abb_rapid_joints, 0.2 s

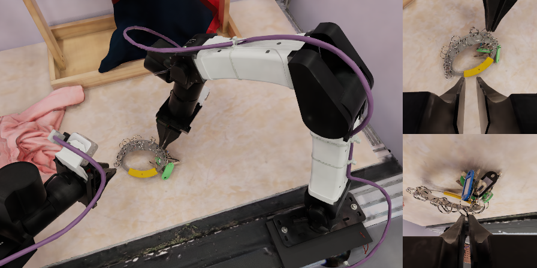R joints 37 106 78 -52 -13 81, 259 -23 88, -1 29 -96, -69 -70 -21, 6. L joints -38 41 16 5 11 6, 205 109 135, 61 -72 -34, -77 -64 -3, 16. Camera -118 3 724, 50 -15 -85, -30 -95 -1
T_ROB_R: MoveAbsJ [36.7,105.9,78.4,-52.2,-13.0,81.1], vmax, fine, tool0;
T_ROB_R: g_MoveTo 5.8;
T_ROB_L: MoveAbsJ [-38.1,41.0,16.2,4.8,11.3,5.8], vmax, fine, tool0;
T_ROB_L: g_MoveTo 16.2;

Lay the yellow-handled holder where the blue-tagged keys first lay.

T_ROB_R: MoveAbsJ [41.4,101.8,76.0,-50.9,3.3,87.0], vmax, fine, tool0;
T_ROB_R: g_MoveTo 0.0;
T_ROB_L: MoveAbsJ [-38.2,41.9,16.6,3.5,12.6,5.3], vmax, fine, tool0;
T_ROB_L: g_MoveTo 16.0;
